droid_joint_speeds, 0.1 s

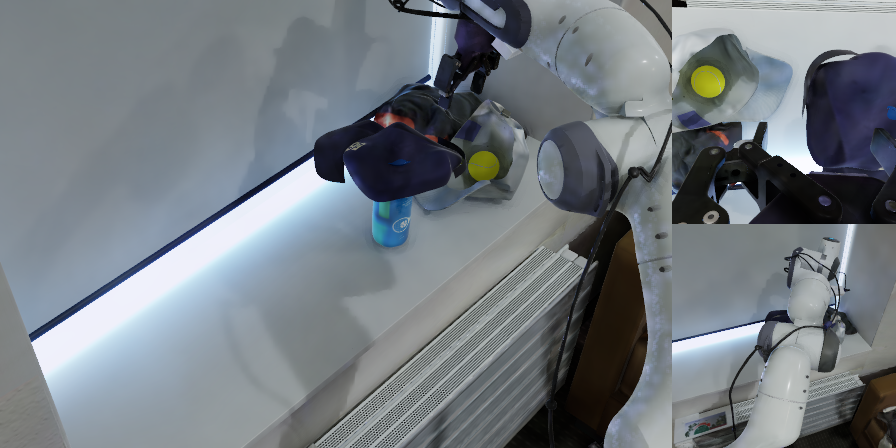R joints -23 50 2 -44 6 96 -36, 733 -263 294, 6 12 -99, -20 97 10, 88. Camera -168 588 1081, 63 -41 -66, -55 -84 0

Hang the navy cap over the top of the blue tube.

done
